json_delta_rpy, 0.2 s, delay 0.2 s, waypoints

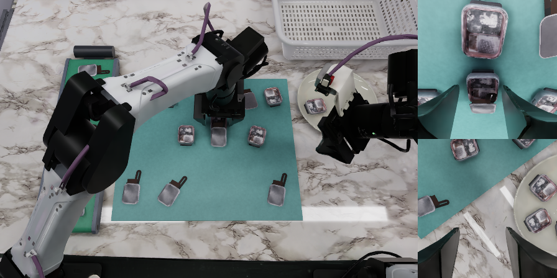R 278 -229 111, 34 53 -78, 83 -55 -2, 59. L 355 -16 22, 24 1 -97, 1 -100 -1, 55. Camera 7 3 704, 40 0 -92, 2 -100 1

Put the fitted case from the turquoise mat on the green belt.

{"right": {"position": {"x": 0.1, "y": 0.0, "z": 0.4}, "rotation": {"roll": -0.4, "pitch": -0.3, "yaw": -0.3}, "grip": 0.68}, "left": {"position": {"x": -0.2, "y": 0.5, "z": -0.8}, "rotation": {"roll": 0.3, "pitch": -0.6, "yaw": 0.0}, "grip": 0.31}}
